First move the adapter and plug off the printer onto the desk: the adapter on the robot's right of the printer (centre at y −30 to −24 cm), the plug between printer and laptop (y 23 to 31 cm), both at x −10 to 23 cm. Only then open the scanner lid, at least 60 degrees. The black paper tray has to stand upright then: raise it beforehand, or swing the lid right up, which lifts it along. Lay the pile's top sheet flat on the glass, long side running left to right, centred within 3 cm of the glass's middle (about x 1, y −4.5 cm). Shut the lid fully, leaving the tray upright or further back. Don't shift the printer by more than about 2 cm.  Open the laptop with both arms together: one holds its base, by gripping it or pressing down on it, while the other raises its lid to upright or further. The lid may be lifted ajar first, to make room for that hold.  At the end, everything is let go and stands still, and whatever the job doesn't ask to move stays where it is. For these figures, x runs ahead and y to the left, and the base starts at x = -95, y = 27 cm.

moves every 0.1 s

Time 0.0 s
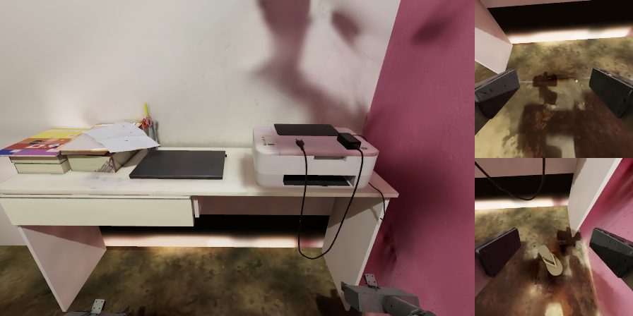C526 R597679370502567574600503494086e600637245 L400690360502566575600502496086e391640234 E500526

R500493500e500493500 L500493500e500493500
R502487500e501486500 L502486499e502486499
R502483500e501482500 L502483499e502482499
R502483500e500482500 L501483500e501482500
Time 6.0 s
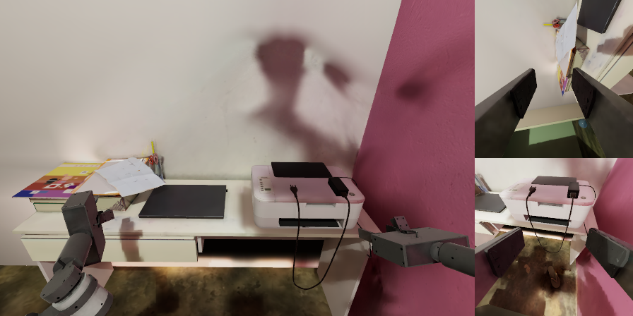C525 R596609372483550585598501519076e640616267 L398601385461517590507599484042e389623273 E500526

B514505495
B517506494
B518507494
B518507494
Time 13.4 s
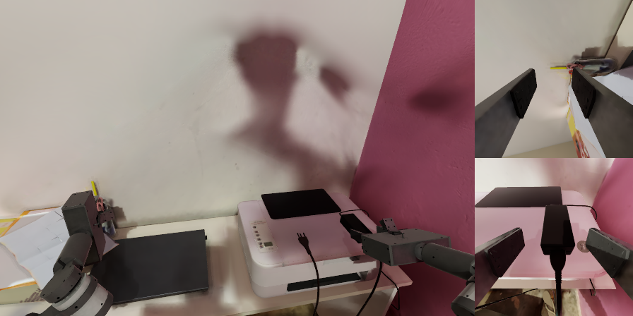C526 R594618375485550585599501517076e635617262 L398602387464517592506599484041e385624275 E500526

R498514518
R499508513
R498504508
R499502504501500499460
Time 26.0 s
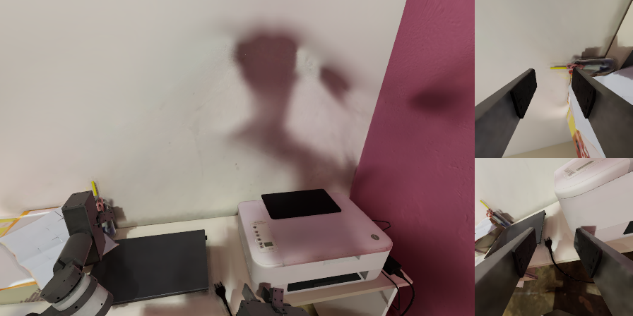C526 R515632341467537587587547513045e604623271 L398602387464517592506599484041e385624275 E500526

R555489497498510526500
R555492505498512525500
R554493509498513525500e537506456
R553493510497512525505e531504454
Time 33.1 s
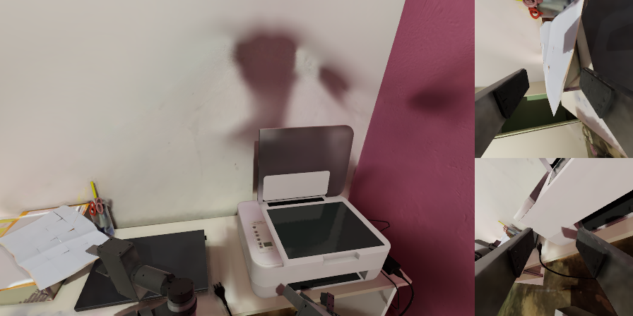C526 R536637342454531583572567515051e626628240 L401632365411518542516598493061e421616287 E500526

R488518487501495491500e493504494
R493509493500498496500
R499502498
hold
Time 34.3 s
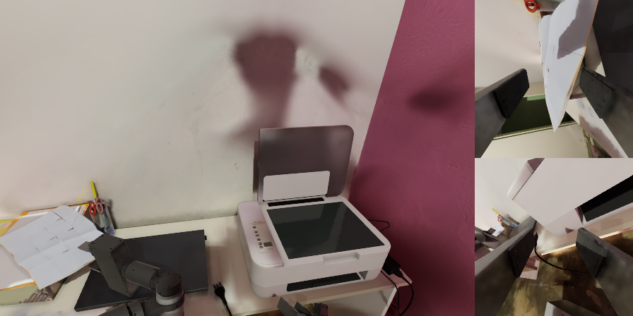C526 R533643339453535581577561519051e625629239 L392634370411518542516598493061e415615289 E500526

L487502506e490495506
L491502504
L496500502500499500494
L499499501500499500494
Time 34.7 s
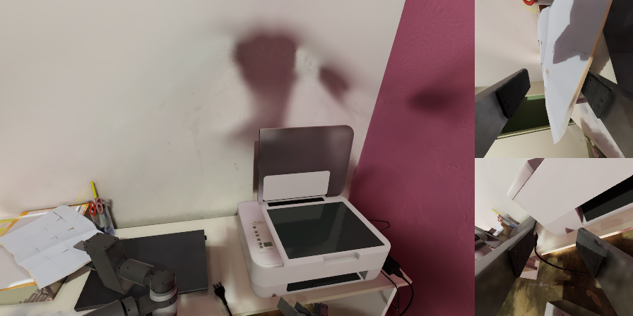C526 R533643339453535581577561519051e625629239 L388634371410517541516599493058e412614291 E500526

L501498501500500500481
L501497500500500500483
L501497500500500500477
L501497500500500500481
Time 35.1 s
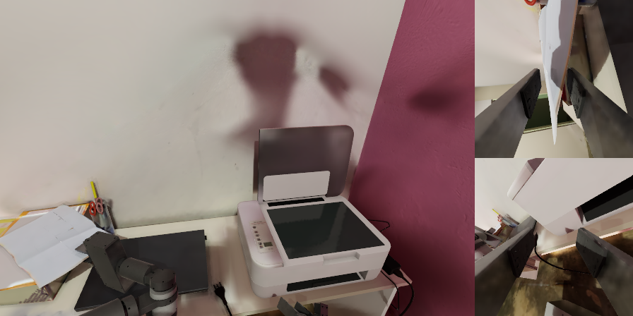C526 R533643339453535581577561519051e625629239 L388633371410517541516599493028e412614291 E500526

L501497500500500500478
L501497500500500500483
L501498500500500500487
L501498500500500500490
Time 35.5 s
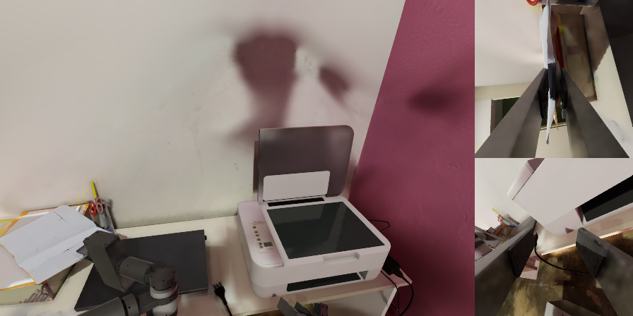C526 R533643339453535581577561519051e625629239 L388633371410517541516599493010e412613291 E500526

L501499500499501500491
L500500501499501500491
L499500501500500500491
hold
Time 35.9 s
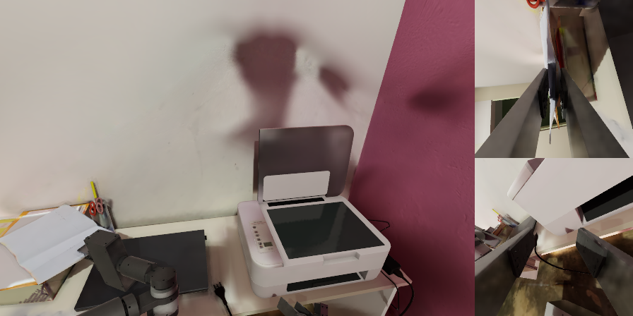C526 R533643339453535581577561519051e625629239 L389632372411517541516598493010e412613291 E500526

hold
hold
L500495500
L500489500
L499475493
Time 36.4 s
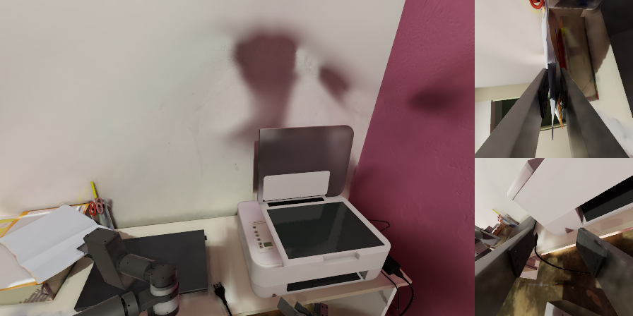C526 R533643339453535581577561519051e625629239 L389629371411518541517598492010e411613291 E500526

L499464487
L498457478
L496454470
L496451469
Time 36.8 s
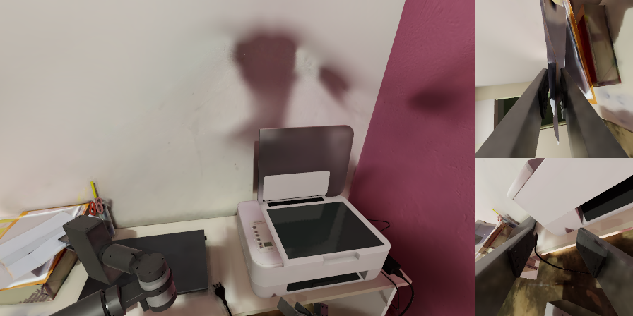C526 R533643339453535581577561519051e625629239 L388610361411519541517598491010e405613292 E500526

L497450471
L498448476501502500491e501496503
L499446479501503500491e506495504
L502445484502504500491
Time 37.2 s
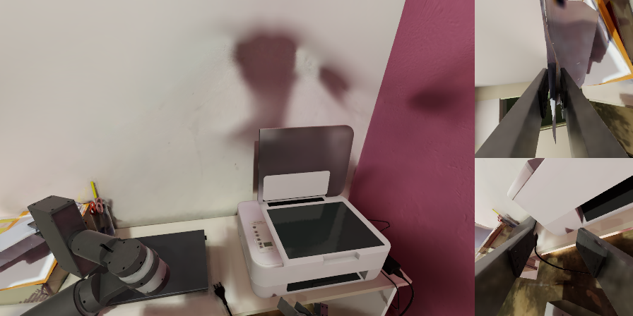C526 R533643339453535581577561519051e625629239 L387587351412518544515598491010e404610295 E500526

L506444490501506500491
L517449505501512500491
L527454519501517500491e524485508
L534467531500520500491e527496500
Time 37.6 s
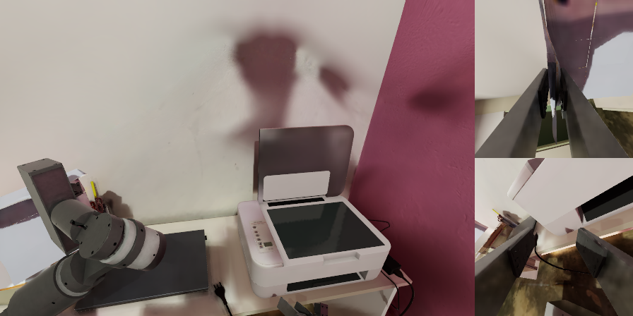C526 R533643339453535581577561519051e625629239 L396566355423517562513599489010e409601301 E500526

L539480538501522499491
L544487537500523499491
L546490535500523500491
L550493531500523500491
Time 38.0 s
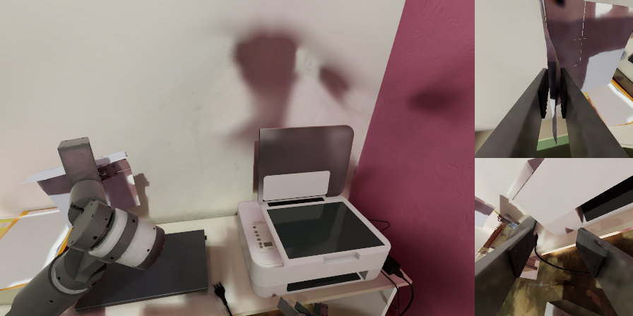C526 R533643339453535581577561519051e625629239 L416561370449517584509598485010e414600301 E500526

L553496526500522500491
L555500522500522500491
L556501521500522500491e496498502
L556502518500521500491e493497503
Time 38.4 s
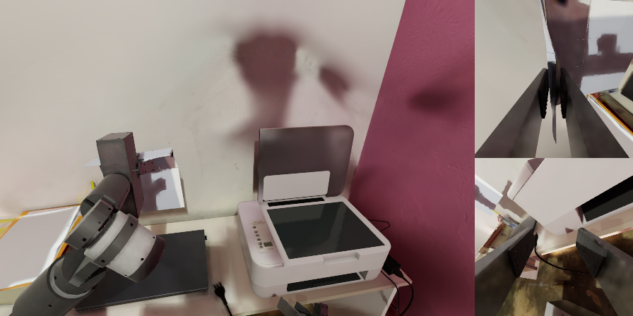C526 R533643339453535581577561519051e625629239 L440560380480518596504598483010e416600300 E500526

L558502516500522501491
L558502511500522500491
L559502507500522500491
L558503503500521500491
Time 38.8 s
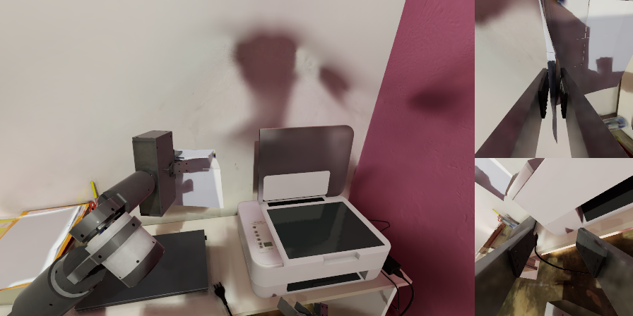C526 R533643339453535581577561519051e625629239 L466561384513517598498599483010e415600301 E500526

L559502499500522500491e493495504
L559502497500522500491e491493505
L559502497500522500491
L559502494500524500491
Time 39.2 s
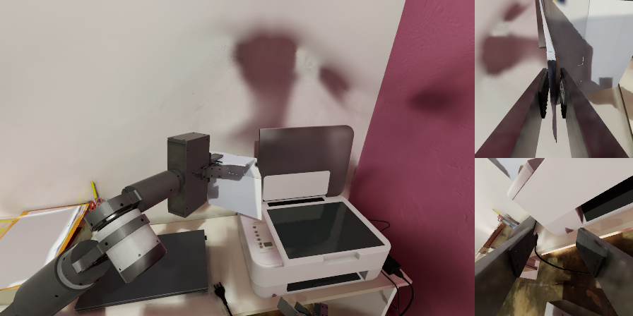C526 R533643339453535581577561519051e625629239 L489562383541518589493598484010e413598302 E500526

L559502491500525499491
L555503489500526499491
L553503486500527500491
L543502488500525500491
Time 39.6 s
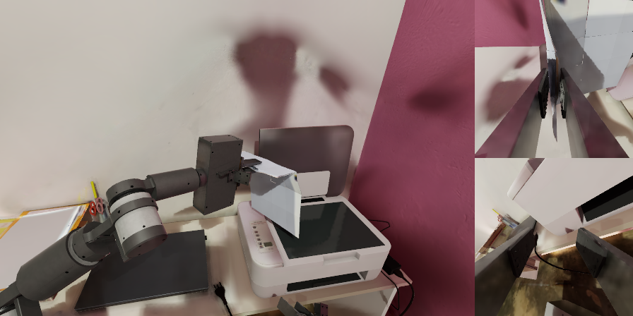C526 R533643339453535581577561519051e625629239 L516564377576518563486598489010e409592305 E500526

L533502491500523500491
L522500493500517499491
L512500496500510499491
L505499499500505500491
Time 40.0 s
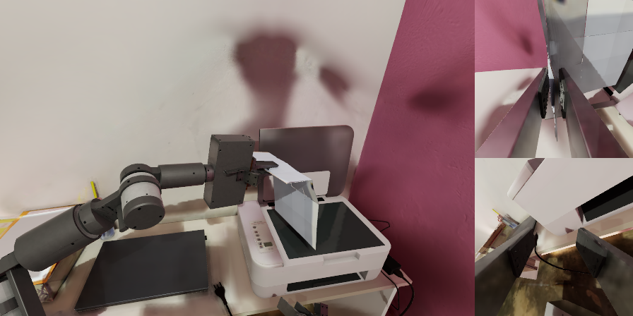C526 R533643339453535581577561519051e625629239 L524564375587517546485599493010e405583309 E500526

Le504501499
Le505505498
hold
hold
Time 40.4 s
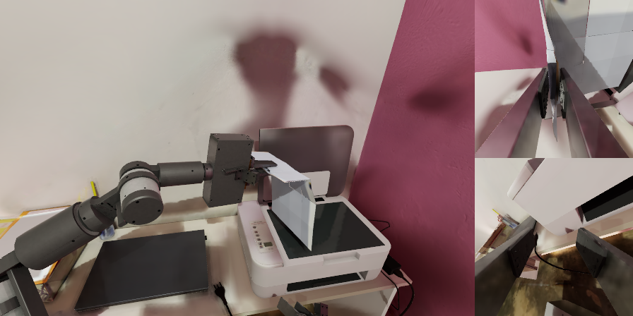C526 R533643339453535581577561519051e625629239 L524565376588517545484598493010e405583309 E500526

hold
hold
B505500494
B510498489
B515497483
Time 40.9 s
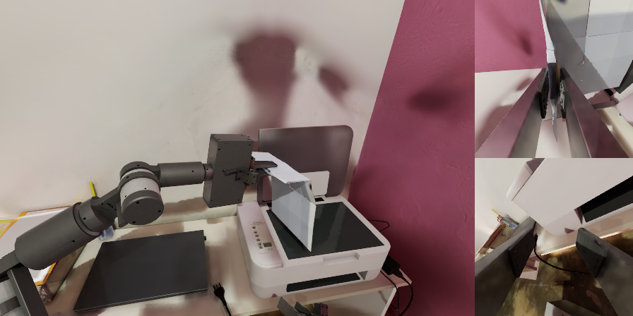C526 R534643339454535582577561518051e625629239 L525565376588517544484598493010e406583310 E500526

B518496481
B519495480
B518495480
B518495480
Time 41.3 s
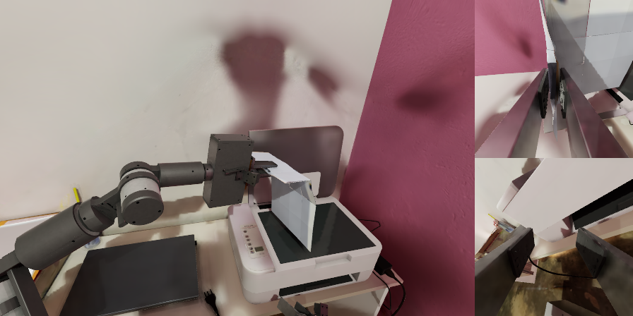C525 R532647336454535582577561518051e623633235 L523569373588517544484598493010e403587307 E500526

B518495479
B518495479
B519495479
B519495479
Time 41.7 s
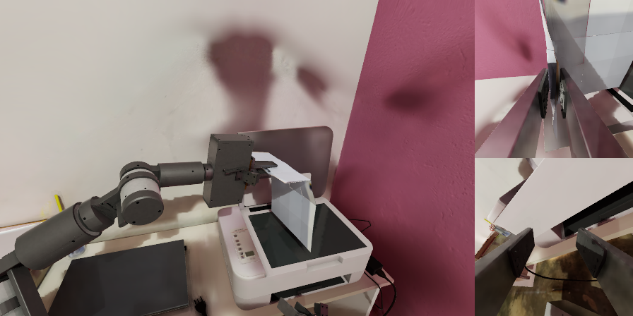C526 R532646338453535581577561519051e624632239 L523568375587517545484598493010e404586307 E500526

B519495480
B518495480
B518495480
B518495480
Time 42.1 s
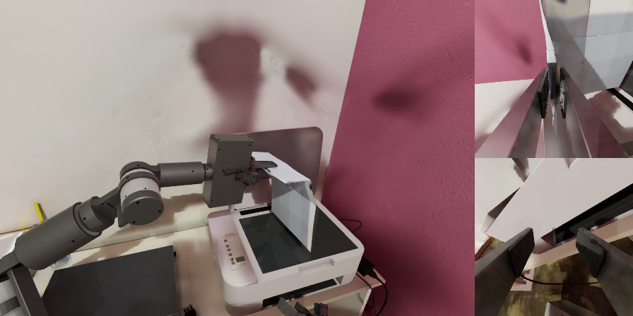C526 R533647339452535581577561520051e626633240 L524569375587517546484598493010e406587307 E500526

B518495479
B519495479
B519495479
B519495479
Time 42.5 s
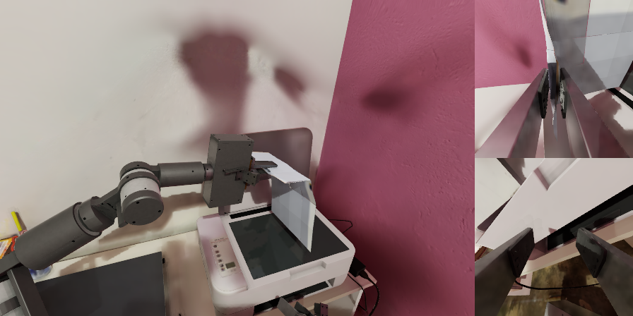C525 R534643339453535581577561519051e626629239 L524565376588517545484598493010e406583309 E500526

B519495480
B518495480
B518495480
B513496485
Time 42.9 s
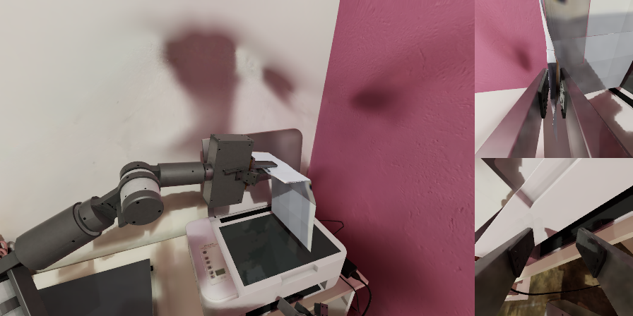C526 R533645337454535582578561518051e623631236 L524567374588517544484598493010e404585308 E500526

B509497491
B505498495
hold
hold
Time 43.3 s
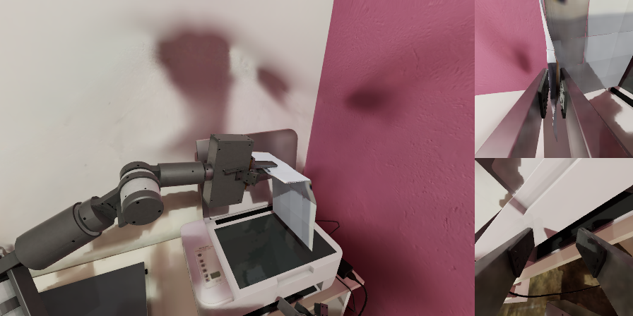C525 R532643338452535581577561520051e625629239 L522565375587517546484598493010e404583307 E500526

hold
hold
L506503502
L511505504
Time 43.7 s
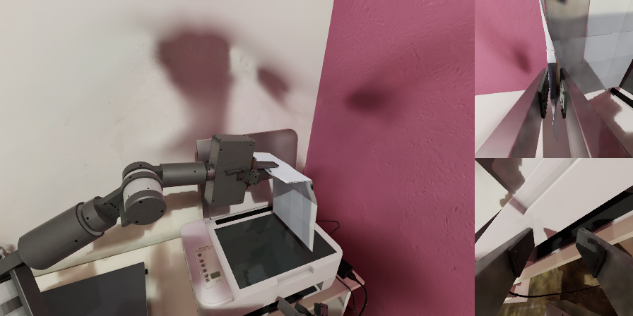C525 R532643338452535581577561520051e625629239 L524566376587517546484598492010e407583307 E500526

L521510507
L529514509e530501497
L527517509e529502496
L526516507
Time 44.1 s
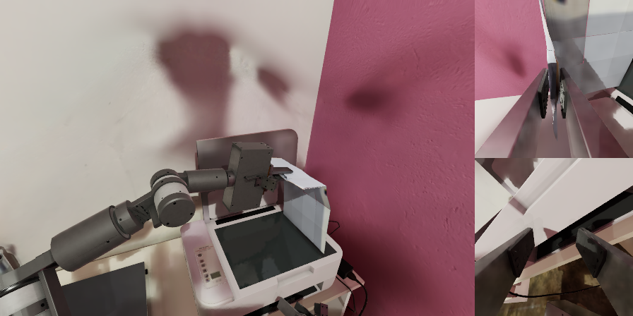C525 R532643338452535581577561520051e625629239 L535573380587518546484598493010e416584306 E500526

L509520502
L494522496500500501491
L483524493499500503491
L476527491498499504491
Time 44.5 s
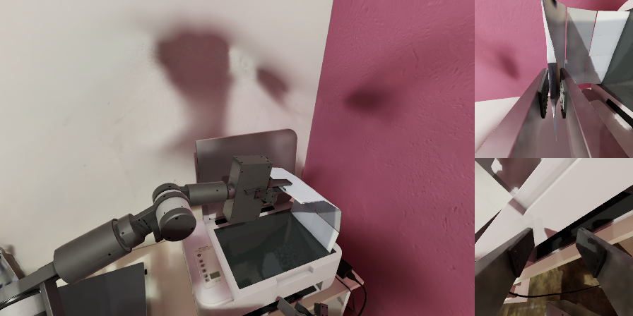C525 R532643338452535581577561520051e625629239 L532581377587520545482598492010e414589304 E500526

L475527490499499504491
L475527490499500504491
L474527491498500504491
L474528491497500505491
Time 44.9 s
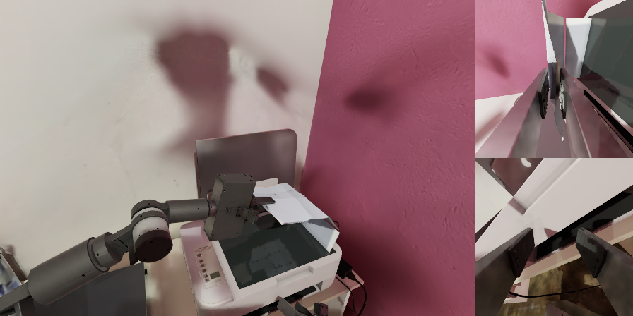C525 R532643338452535581577561520051e625629239 L521593373585526545476597490010e404597301 E500526

L475528491497500506491e485516491
L475527490497500507491e489517490
L476529490496500508491
L477527491496500509491
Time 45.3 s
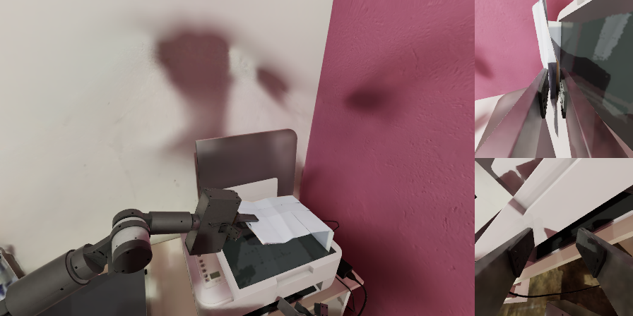C525 R532643338452535581577561520051e625629239 L511605369582538544465593486010e397602298 E500526

L479525492496500509491
L481524493497499508491e494508494
L483522493497499507491e499510493
L485523493496500508491
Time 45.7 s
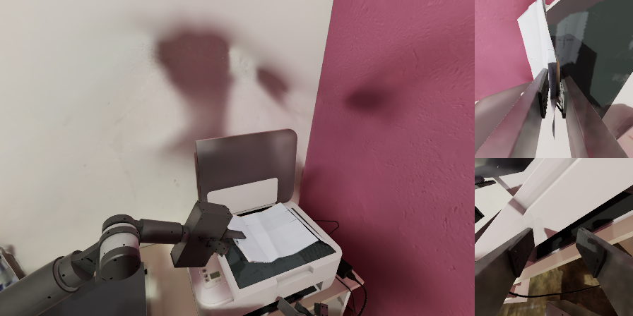C525 R532643338452535581577561520051e625629239 L503616365576550542454587480010e394604296 E500526

L489516496498500506491
L493509498499500503491
L497505498499500502521e504505497
L499501500500500501521e505505498
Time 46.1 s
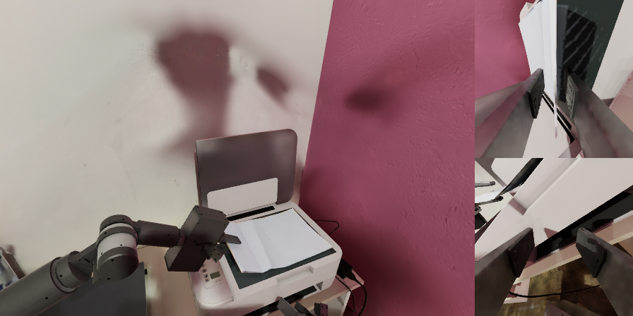C525 R532643338452535581577561520051e625629239 L499620364573555541449583478022e393605296 E500526

L500499500500500500508
hold
hold
hold
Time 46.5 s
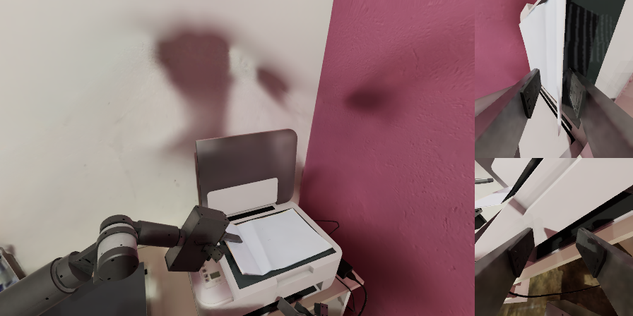C525 R532643338452535581577561520051e625629239 L500620364573555540449583478030e393605296 E500526

hold
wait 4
L496497498
L493495496
L487489492
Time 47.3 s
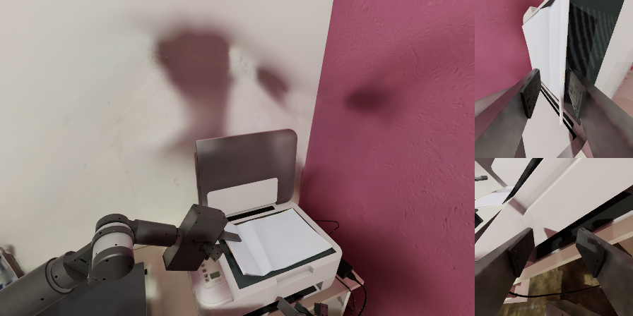C525 R532643338452535581577561520051e625629239 L498617363574554541450584479030e392605295 E500526

L480485490
L471480502501497498500e482501495
L466475513501495495500e480500494
L463473523502493494490
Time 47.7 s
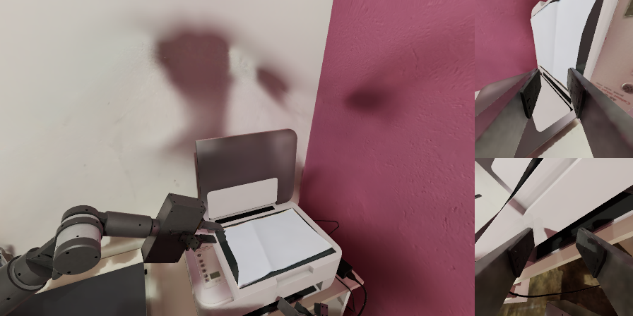C525 R532643338452535581577561520051e625629239 L485608365574550545455586478027e384604294 E500526

L463472530503491493490
L463472532503490493490
L463472533502491493492
L467469535502492493492
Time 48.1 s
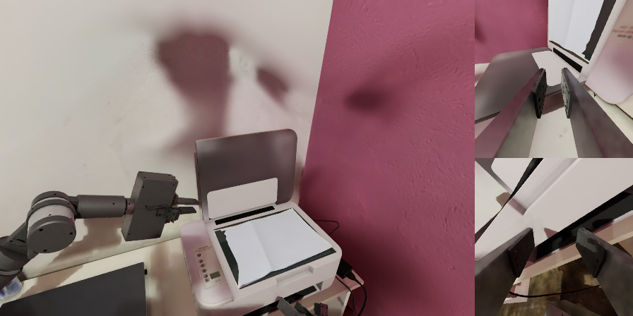C525 R532643338452535581577561520051e625629239 L471597377572541556466591476016e378603292 E500526

L471467536503493494493
L477465538504495495495
L482463540504496496500
L487462540504497496500
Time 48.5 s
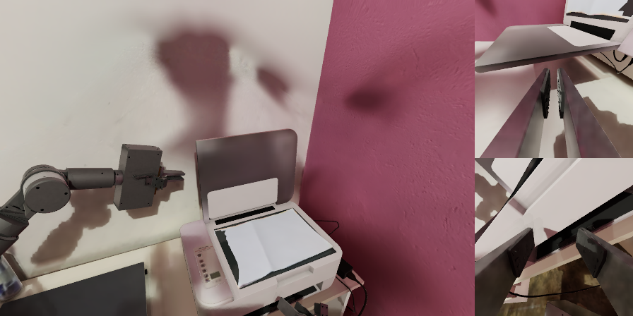C525 R532643338452535581577561520051e625629239 L459581396569532565476595479007e378593297 E500526

L490462540504497496500
L505473534502498497493
L521484527501499498494
L529491518
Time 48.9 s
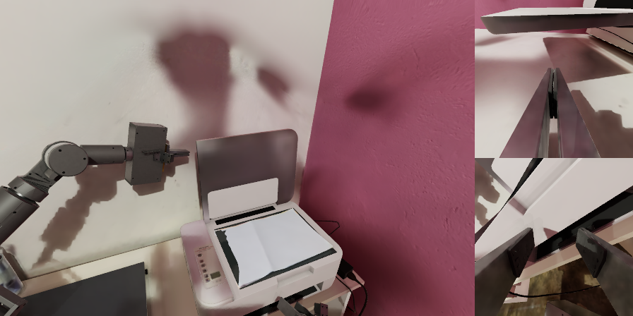C525 R532643338452535581577561520051e625629239 L463571410569527567481596480000e385583304 E500526

L529497514
L522498509
L515499505
L507500502
